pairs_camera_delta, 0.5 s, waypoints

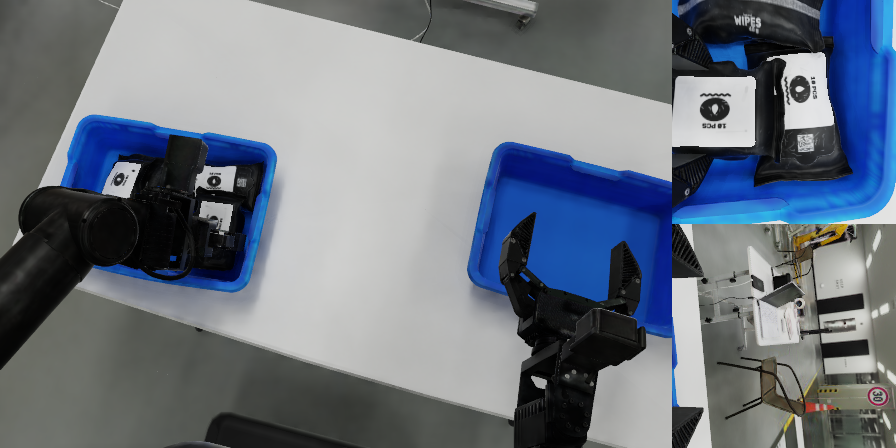R 281 -6 769, 27 -85 45, 95 31 0, 103. L -190 20 1034, 14 6 99, 97 18 -15, 67. Camera 1013, 0 -30 -95

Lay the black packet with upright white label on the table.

L: position x=+6 y=-17 z=-93 rotation rx=+0.0 ry=-0.1 rz=+0.1 grip=-41
